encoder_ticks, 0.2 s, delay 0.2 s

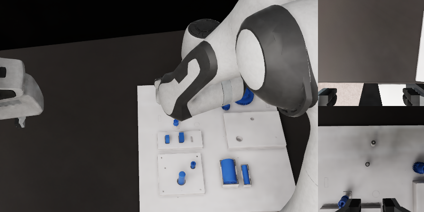R joints 1 18 7 -143 -5 160 64, 464 -180 72, 0 0 -100, -12 -99 0, 26. L joints -1 -37 0 -158 0 119 44, 330 244 308, -2 0 -100, -1 -100 0, 78. Camera -112 9 963, 55 -9 -83, -16 -99 0
2060,2248,2124,424,1992,3870,2775,26,2037,1623,2046,255,2050,3404,2551,78

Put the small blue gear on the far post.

2002,2257,2115,443,2005,3859,2695,28,2037,1623,2046,255,2050,3404,2551,78
